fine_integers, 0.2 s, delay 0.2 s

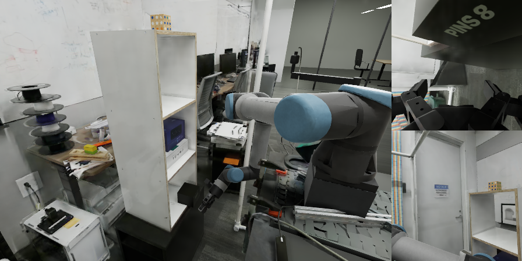R 495 -120 -588, 31 78 -55, 8 -59 -80, 85. Camera 162 617 269, 41 -81 -41, -89 -45 0
49522,-11979,-58799,-21714,898,-3867,8482

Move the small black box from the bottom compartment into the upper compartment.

49938,-14099,-57837,-18681,2693,-4725,8500
